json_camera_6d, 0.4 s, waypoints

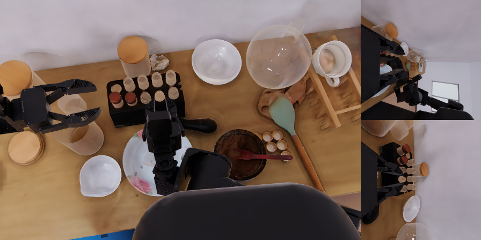R -53 -41 849, -11 -71 70, 99 -12 4, 29. L -187 -44 693, 96 -20 21, 25 92 -29, 49. Camera 916, 0 -30 -95
{"right": {"position": [-0.053, -0.041, 0.849], "rotation": [-0.058, -0.697, -0.714, 0.992, -0.122, 0.038], "gripper": 0.029}, "left": {"position": [-0.187, -0.044, 0.693], "rotation": [0.138, -0.327, -0.935, 0.253, 0.924, -0.286], "gripper": 0.049}}

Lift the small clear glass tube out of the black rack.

{"right": {"position": [-0.058, -0.066, 0.876], "rotation": [-0.058, -0.697, -0.714, 0.992, -0.123, 0.040], "gripper": 0.028}, "left": {"position": [-0.187, -0.044, 0.694], "rotation": [0.138, -0.329, -0.934, 0.252, 0.924, -0.288], "gripper": 0.048}}
